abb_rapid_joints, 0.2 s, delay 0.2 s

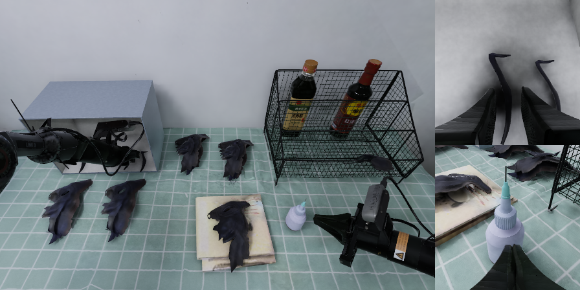R joints -29 109 -14 -78 -68 -5, 262 -203 64, 56 72 -40, 80 -60 4, 0. L joints 6 122 -70 -63 20 63, 485 297 23, 53 -19 -83, -8 -98 18, 21. Camera 26 38 561, 69 -2 -72, -2 -100 1
T_ROB_R: MoveAbsJ [-29.1,108.7,-13.9,-77.9,-67.7,-5.0], vmax, fine, tool0;
T_ROB_R: g_MoveTo 0.0;
T_ROB_L: MoveAbsJ [5.7,121.7,-69.9,-62.7,19.6,63.2], vmax, fine, tool0;
T_ROB_L: g_MoveTo 20.5;

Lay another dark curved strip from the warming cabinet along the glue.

T_ROB_L: MoveAbsJ [5.7,122.1,-69.5,-63.3,19.5,63.8], vmax, fine, tool0;
T_ROB_L: g_MoveTo 16.4;
